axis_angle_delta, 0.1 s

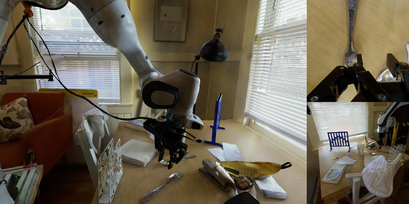R 543 -3 73, -10 19 -98, -40 89 21, 44. Camera 266 -515 440, 39 89 -23, 92 -40 2

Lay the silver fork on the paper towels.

position: -0.9 -1.7 0.2; rotation: -0.86 -0.45 -0.22 7.2; gripper: 4.4
